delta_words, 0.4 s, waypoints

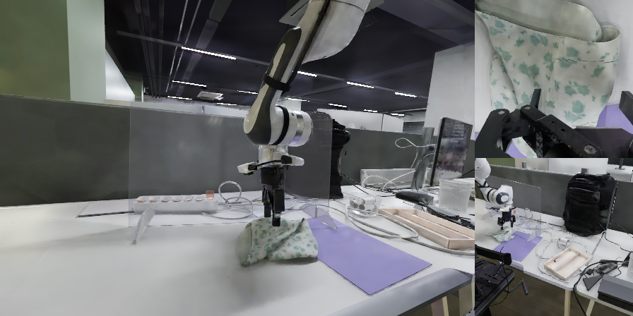R 115 245 560, 2 99 -16, -10 16 98, 88. Camera 290, 1 10 99, 100 -5 0

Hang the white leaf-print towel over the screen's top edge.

R down 14 away 2 tipaway 0
